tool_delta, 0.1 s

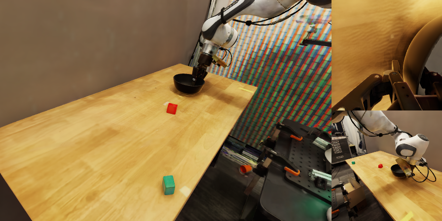R 210 368 898, -26 93 -27, -66 -38 -65, 25. Camera 394, 6 53 84, 99 -11 0

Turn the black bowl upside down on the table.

R501499503502499500475
